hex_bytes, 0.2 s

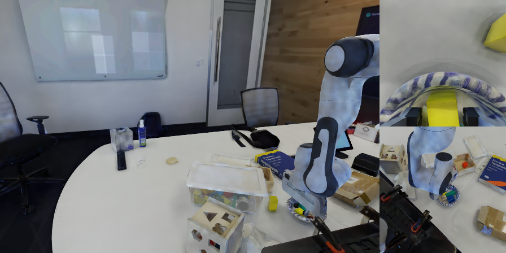R 472 617 711, 6 100 -5, -29 7 96, 40. Camera 660, 1 35 94, 100 -2 0

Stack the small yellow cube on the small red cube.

8007F48217F8803801768
